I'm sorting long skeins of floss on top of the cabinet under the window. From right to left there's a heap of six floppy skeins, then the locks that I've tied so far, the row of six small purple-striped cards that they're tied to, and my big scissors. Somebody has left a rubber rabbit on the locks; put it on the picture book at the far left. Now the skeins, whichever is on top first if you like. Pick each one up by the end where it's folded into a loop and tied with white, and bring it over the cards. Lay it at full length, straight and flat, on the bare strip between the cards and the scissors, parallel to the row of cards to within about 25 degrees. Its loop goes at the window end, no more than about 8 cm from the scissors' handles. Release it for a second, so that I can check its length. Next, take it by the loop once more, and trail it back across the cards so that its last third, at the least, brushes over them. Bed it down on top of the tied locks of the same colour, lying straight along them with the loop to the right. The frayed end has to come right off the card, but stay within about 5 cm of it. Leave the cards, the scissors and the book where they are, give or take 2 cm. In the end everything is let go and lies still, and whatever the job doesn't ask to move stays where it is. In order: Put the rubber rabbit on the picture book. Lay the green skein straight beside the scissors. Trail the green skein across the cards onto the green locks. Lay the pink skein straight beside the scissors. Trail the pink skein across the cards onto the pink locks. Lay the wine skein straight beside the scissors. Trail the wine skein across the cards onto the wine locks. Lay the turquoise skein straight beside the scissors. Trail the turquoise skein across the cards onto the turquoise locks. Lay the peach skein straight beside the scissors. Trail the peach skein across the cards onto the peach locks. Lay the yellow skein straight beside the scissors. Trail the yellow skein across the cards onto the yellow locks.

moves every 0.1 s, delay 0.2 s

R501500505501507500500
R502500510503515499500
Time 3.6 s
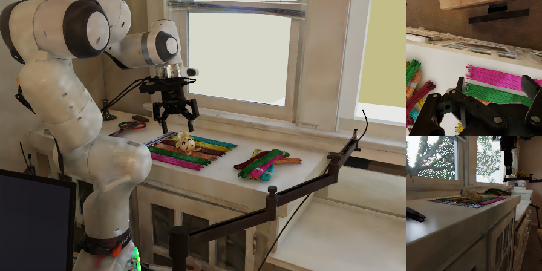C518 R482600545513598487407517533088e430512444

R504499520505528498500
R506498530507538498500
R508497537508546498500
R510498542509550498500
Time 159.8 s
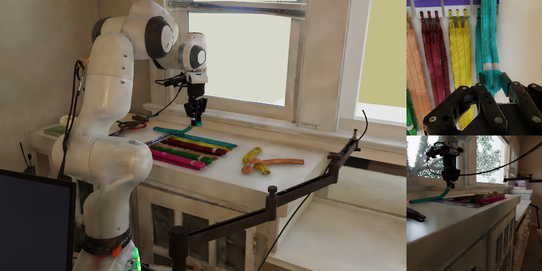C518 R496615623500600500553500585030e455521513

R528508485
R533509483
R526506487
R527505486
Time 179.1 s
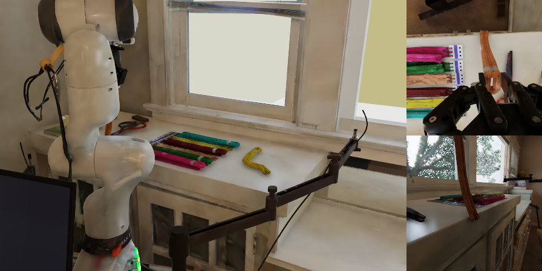C518 R420580600499600498415500553030e436508482

R532552563502498498490
R532551564502498498490
R532551565502498498490
R532552566
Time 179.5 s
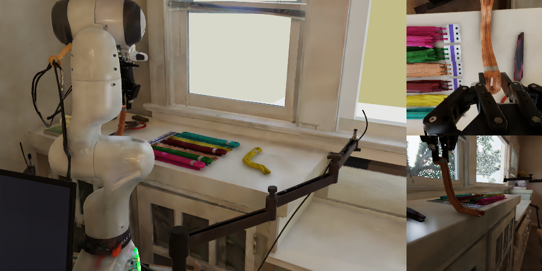C518 R428596613499600498415500553030e439511495

R533553566
R533553566
R533552565
R529545560502499498490
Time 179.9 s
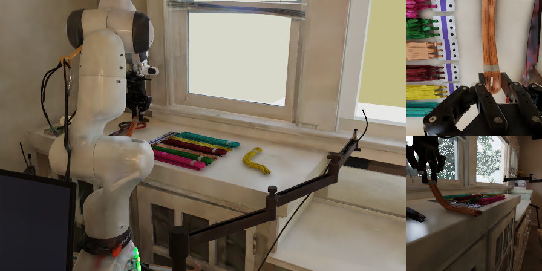C518 R437611626499600498415500553030e442518510

R525538554503499498490
R520528545503499498490
R516520538503499498490
R512512529503498498490
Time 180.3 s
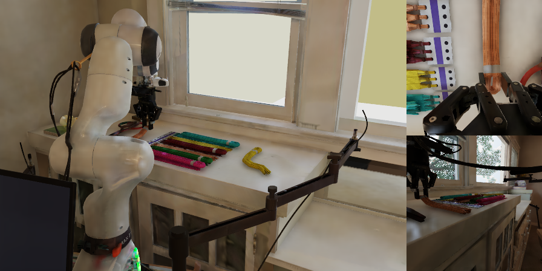C518 R444624639498600498415500553030e445527523

R509507522502498497490
R507505517502498497514
R506504514502499497512
R506504511501499497512
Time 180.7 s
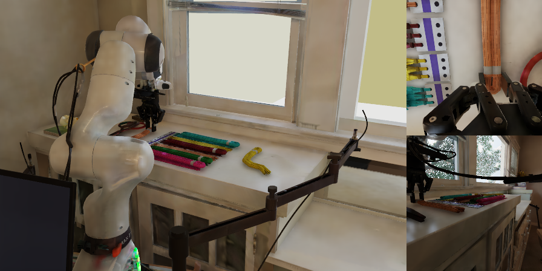C518 R446627644497600499415498553030e446531528

R506505511501499497506
R505505509
R503505507
R501503504
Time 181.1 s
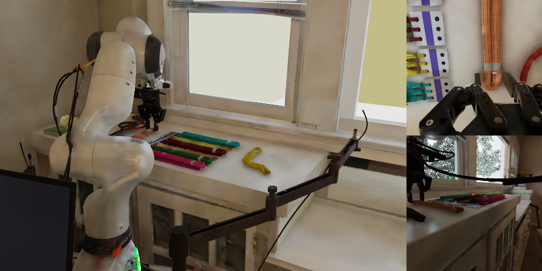C518 R447627646499600500415499552042e446532528

R500500502
hold
R500498499
R501499498
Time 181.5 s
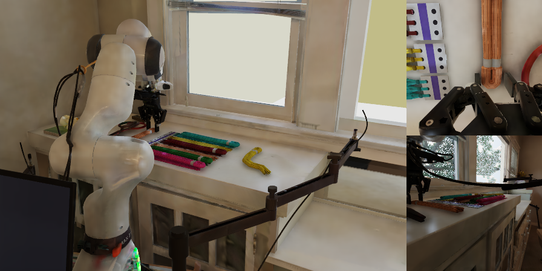C518 R448628647500600500415500552042e446534530

R500499498
R500499498
R500499498
R500499498
R500499498
R500499498
R500499498
R500499498
R500499498
R500499498
R500499498
R500499498
R500500498
R500500498
R500501498
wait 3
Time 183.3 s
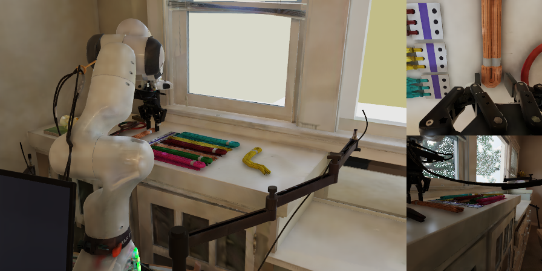C518 R448628647500600500415500552042e446534530

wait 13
R497501498
R496501495
R495501493500501500500
R494501492
R495500493
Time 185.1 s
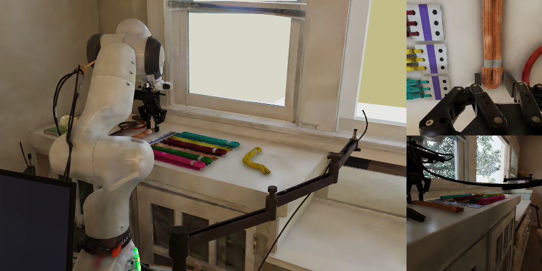C518 R448628647500600500415500552042e446533529

R496499495
R497499497500501500460
R498499498500501500460
R498499499500501500460
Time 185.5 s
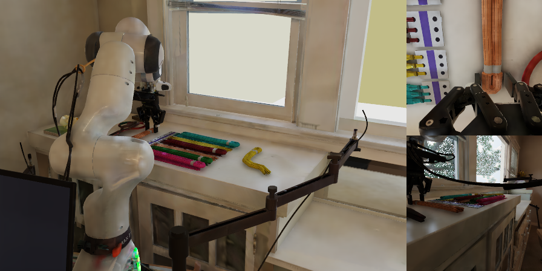C518 R447628645500600500415500552041e446532528

R498499499500501500469
R498500500500501500470
R499500500500501500470
hold
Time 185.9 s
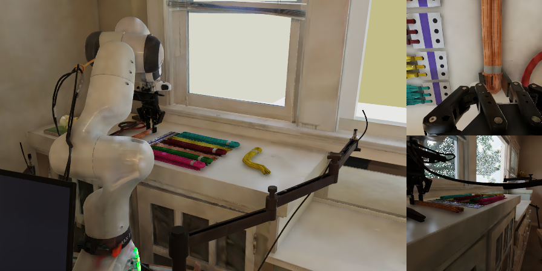C518 R447628645500600500415500553030e446532528

hold
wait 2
R499488500
R499477499500501500490
R495459492500513500490
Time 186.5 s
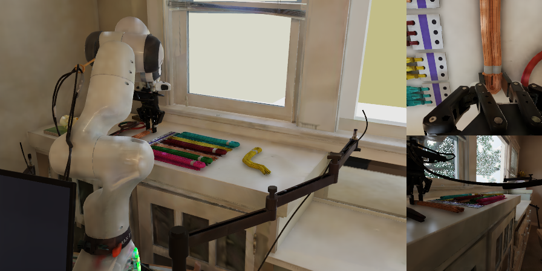C518 R446628645500600500416500554030e446532528

R491445485499524500490
R486440475498535501490
R484439469497542501490
R484443465497547501490
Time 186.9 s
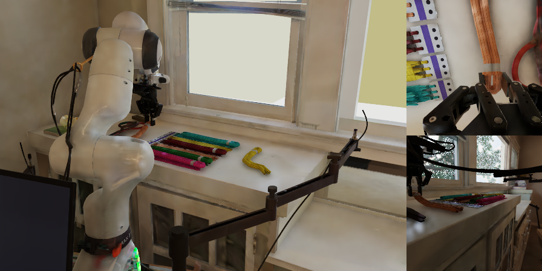C518 R445618644500600502424499565030e445528524

R485447463497549501490
R485450463497549501490
R485451463497550501490
R485451463497550501490
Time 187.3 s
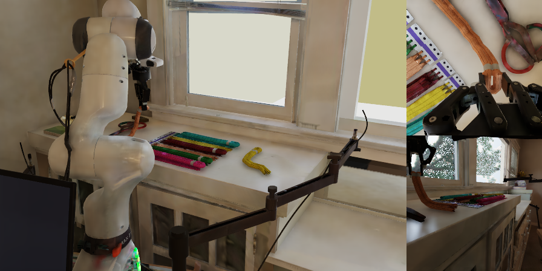C518 R438598636500600503468498595030e441520514

R485450463497550501490
R485452465497547501490
R486455467497544501490
R489464473497536501490
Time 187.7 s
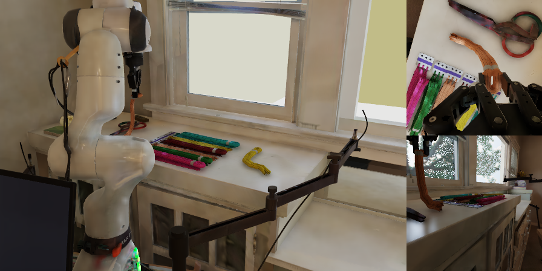C518 R434584628500600502513498599030e439516506

R491472479497529501490
R495484487497518501490
R498493493497510501490
R500498496497504501490
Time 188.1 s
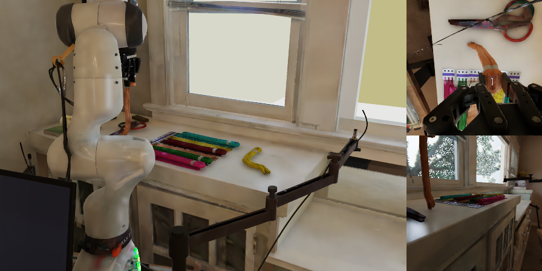C518 R430572620501600502549497587030e438513500

R500500498497502501490
R500500498497501501490
R499500498497501501490
hold
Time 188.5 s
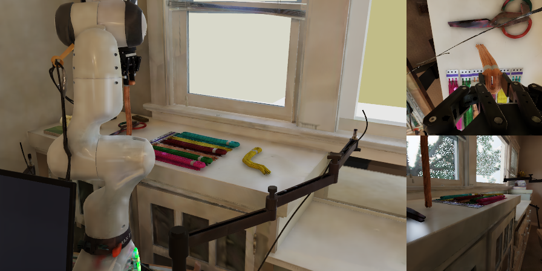C518 R430572620501600502552498585030e438512499

R499499501
R499498503
R499499504
R499500504
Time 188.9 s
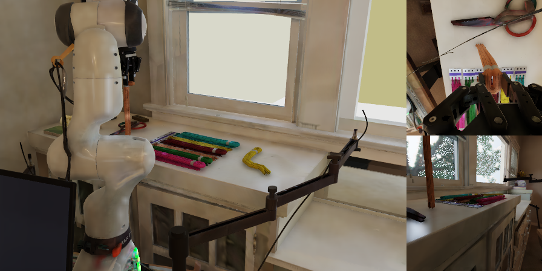C518 R430572618500600500553500585030e438513499

R500501503
R500501502
hold
hold
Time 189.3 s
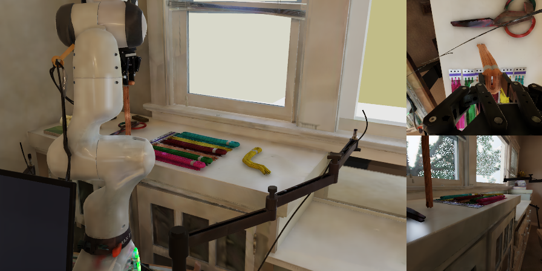C518 R430572619500600500553500585030e438513500

hold
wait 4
R510503493
R521507487
R531514480
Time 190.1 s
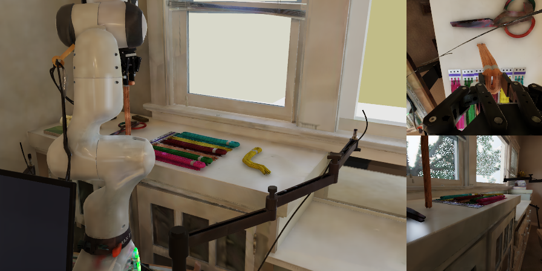C518 R430572620500600500553500585030e438513500

R537520473
R539523471502498501490
R537528472503497501490
R534532472504497501490
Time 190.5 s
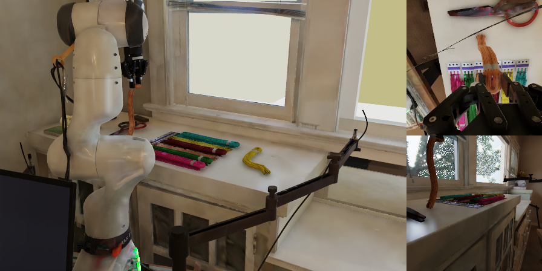C518 R438575616501600497555502584030e439512498

R531536473504497500490
R521528479504497500490
R520528479504497500490
R522529479504497500490
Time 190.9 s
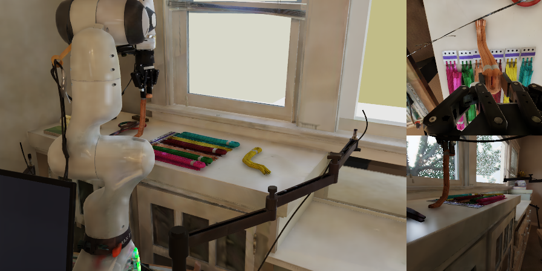C518 R449584610500600497555503584030e441510492

R527533477504497500490
R523526481504497500490
R524527480504497500490
R524528480504497500490
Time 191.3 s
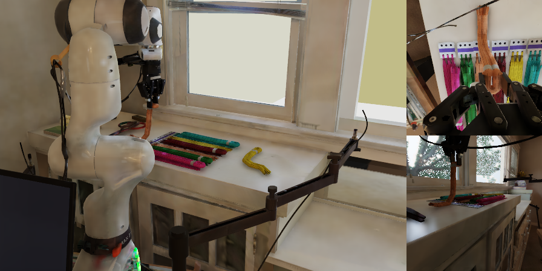C518 R455592605500600497555503584030e442509489

R526532478504497500490
R521526481504497500490
R522526480504497500490
R524526479504497499490
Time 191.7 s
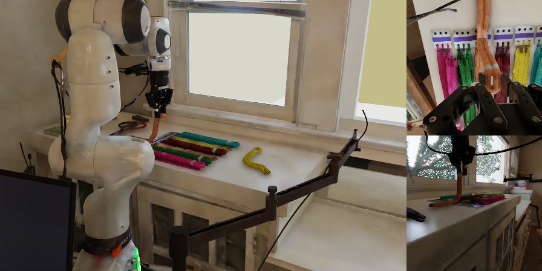C518 R462601601500600497555503584030e443509487

R528529477504497499490
R522523481503497499490
R525521479503497499490
R528520478504496499490
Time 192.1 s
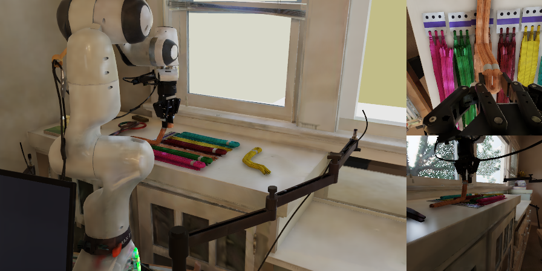C518 R470609596499600497555503583030e444509485

R534521475504496499490
R527516479504497499490
R529514477504497498490
R530512476504496498490
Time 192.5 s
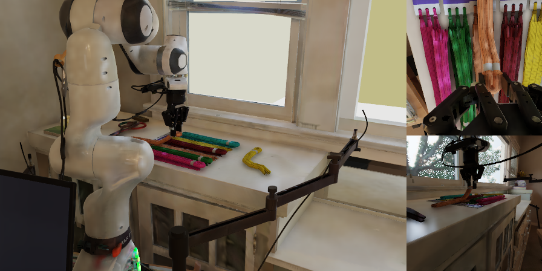C518 R478615591499600497555503583030e445509485

R535512473504496498490
R529509477503496498490
R531508476503496498490
R532508475503496498490
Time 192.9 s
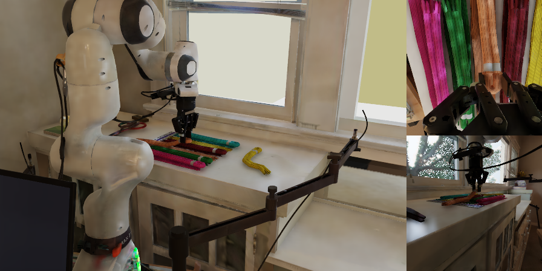C518 R487619586498600497555503583030e446508484

R536509473503496497490
R529508477503496497490
R527508478503496497490
R523507480503496497490
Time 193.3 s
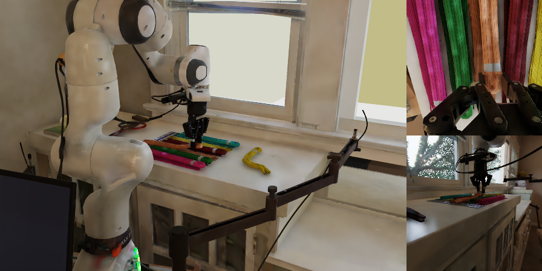C518 R497622580498600497555503583030e448508483

R522507482503496497490
R520506483503496497490
R516505486502496497490
R513505488502496497490
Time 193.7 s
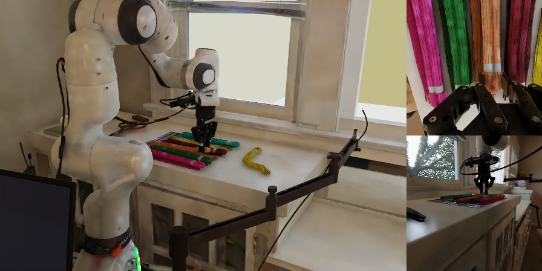C518 R504624574497600498556503583030e449508482

R512504490502496497490
R512505490502496497490
R512505490502496497490
R512506490502496497490
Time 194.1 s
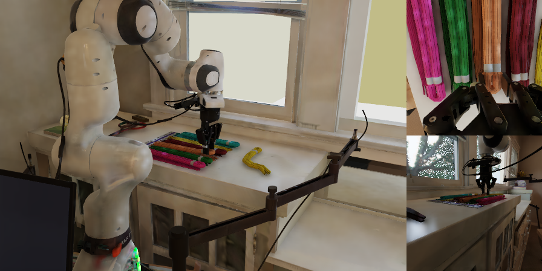C518 R507624572497600498556503583030e449508482

R512506491502496497490
R509505493502496497490
R507505494502496497490
R505504496502496497490
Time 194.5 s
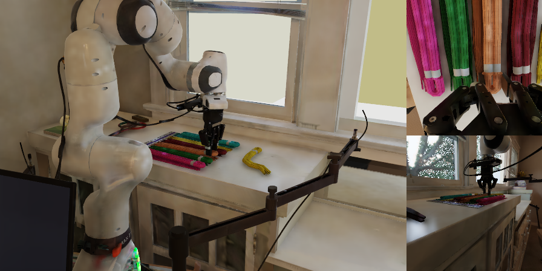C518 R509625571497600499556503583030e450508482

R504504496502496497514
R504504496502496497510
R504504496502496497510
R503503496501496497505
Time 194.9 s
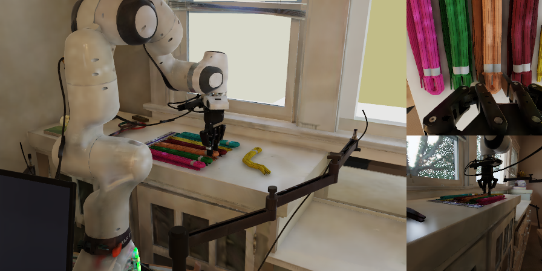C518 R510625570498600499555502583033e450508481

R501501497501497498500
R499499498
R498497499
R498496499
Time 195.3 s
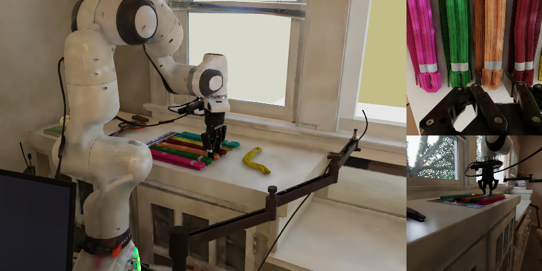C518 R511627570500600500553500585041e450508481

R498497500
hold
hold
hold
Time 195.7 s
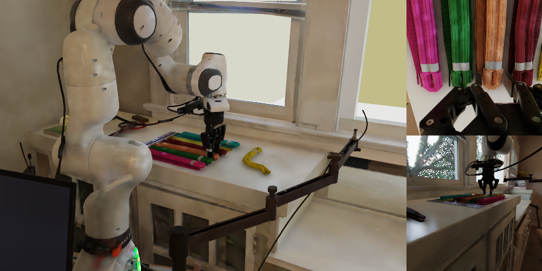C518 R511626569500600501552499585041e449508480

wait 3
R500489500
R500478500499498500500
R507458503499490500500
R513441506499482501500
R526446512499469501500
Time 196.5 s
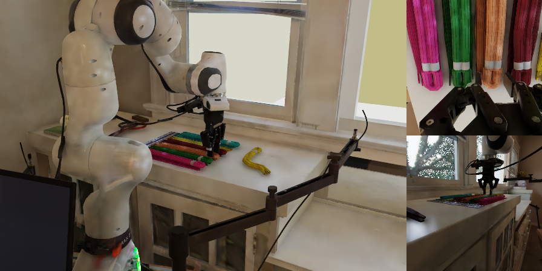C518 R511624570501600501551499586041e449508479

R536459516498460501500
R545480520497454501500
R549497524496452502500
R552508529496451502500
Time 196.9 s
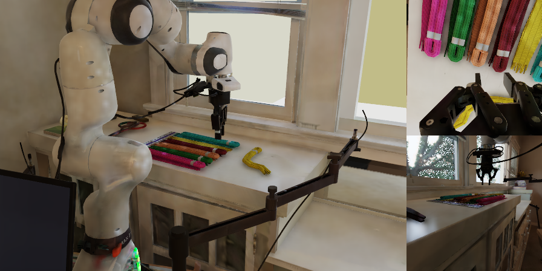C518 R518609572502600503522497598041e449508478

R553512532496451502500
R553512533496450502500
R553510534496450502500
R550508533497452503500
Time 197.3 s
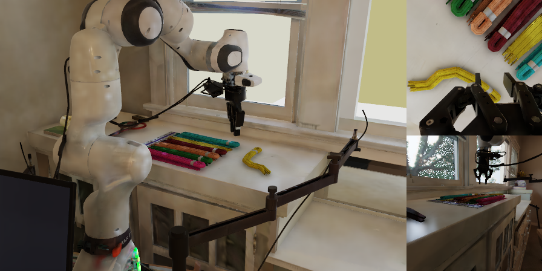C518 R532608578503600502472498596041e454510488

R547507532497455503500
R538506528497463503500
R529506525498471502500
R517505521498482502500
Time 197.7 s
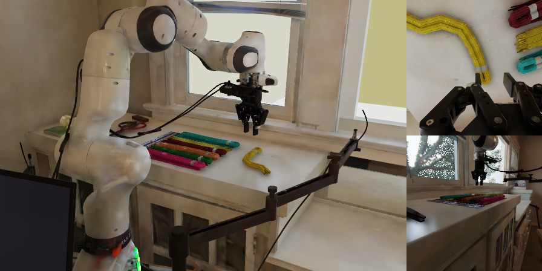C518 R546610584502600501431501573041e461516499

R508504516499489503500
R502502512499495503500
R499501510499497503500
R499501508499498503500
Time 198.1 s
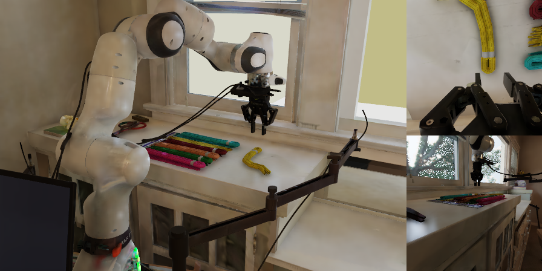C518 R552611587503600500419502558041e466520505

R498502508499498503500
R500503507
R501503505
R501502503
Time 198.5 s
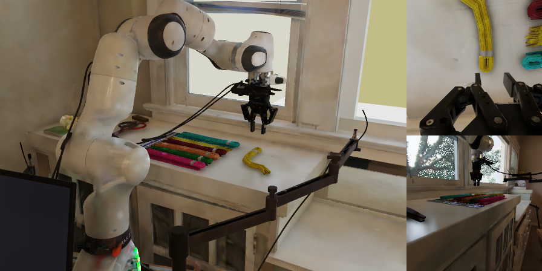C518 R552611588501600500418501557041e466520506

hold
hold
R499499499
R499499499
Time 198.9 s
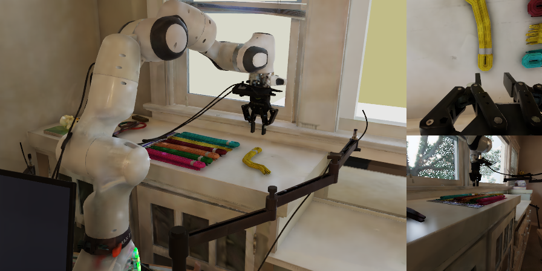C518 R552612590500600499418500557041e467522508

R498499499
R498499499
R498499499
R498499499
R498499498
R499499498
R497511494
R495521490
R495521490
R497525492
R498524495503500498500
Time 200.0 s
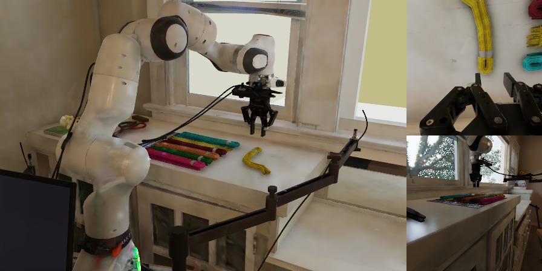C518 R551614588499600498418500557041e467522508

R499523496503500498500
R499521497503500498500
R500515498
R500512499
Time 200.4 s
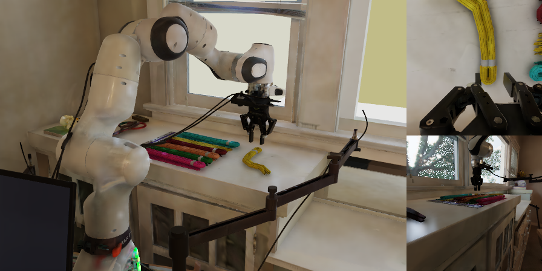C518 R551621586498600498418500557041e467522508

R501511500
R502512501
R502512501
R503513501
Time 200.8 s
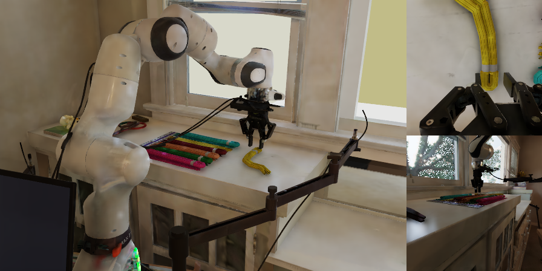C518 R550625585498600498418500557041e468522508

R503512502
R503510502
R504508503
R504506503
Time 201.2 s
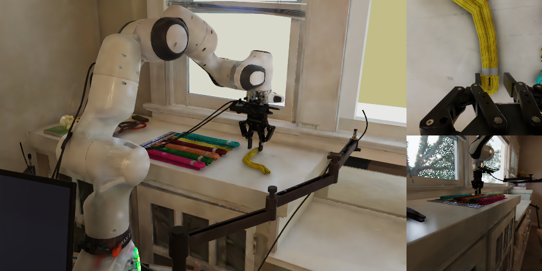C518 R549626585498600498418500557041e468522508

R505506503
R505506503
R505506503
R504505502
R502504501
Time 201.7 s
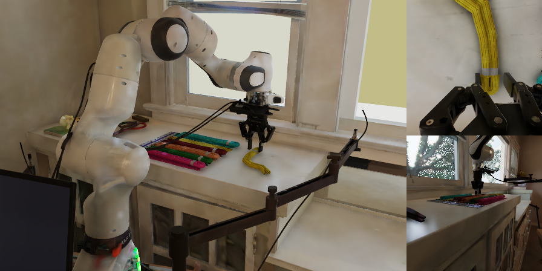C518 R550627585499600499418500557041e468522508

R501502501
hold
hold
hold
